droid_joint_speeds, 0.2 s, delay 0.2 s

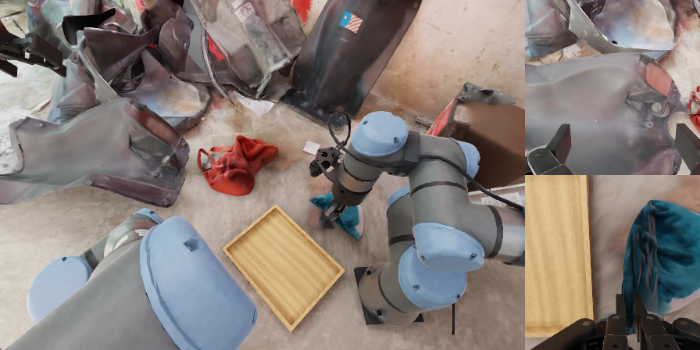R joints -15 -44 -147 -79 90 34, 175 -215 138, 0 0 -100, 63 -77 0, 9. L joints -46 -53 -111 -86 71 41, 366 405 425, 46 0 -89, -2 -100 0, 87. Camera -109 0 755, 55 -5 -83, -5 -100 2

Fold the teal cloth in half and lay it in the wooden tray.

[0.22, -0.07, 0.04, 0.02, 0.00, 0.20, 1.00, 0.00, 0.00, 0.00, 0.00, 0.00, 0.00, 0.00]
